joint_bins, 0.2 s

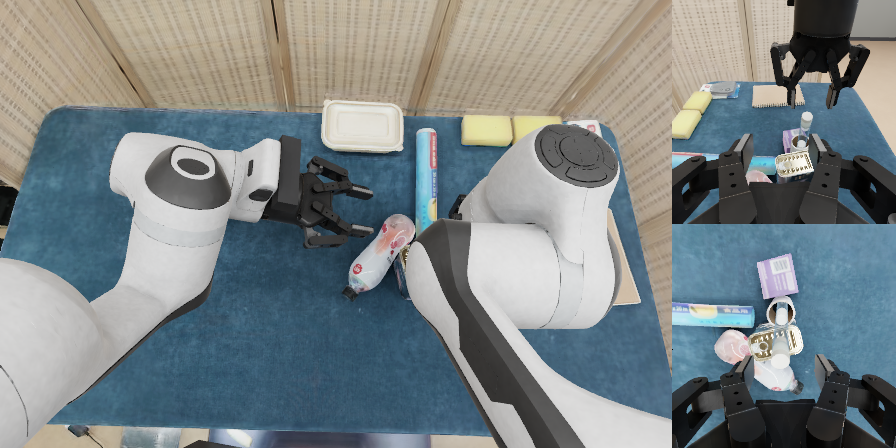R joints 5 -5 6 -134 3 130 46, 484 -148 238, 0 4 -100, -99 -14 -1, 55. L joints -23 2 16 -133 -82 117 85, 514 5 287, 13 -90 -43, -99 -14 1, 50. Camera 280 14 868, 34 4 -94, 16 -99 1

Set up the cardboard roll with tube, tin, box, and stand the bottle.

128 139 128 126 126 138 129 165 128 128 128 128 128 128 128 150
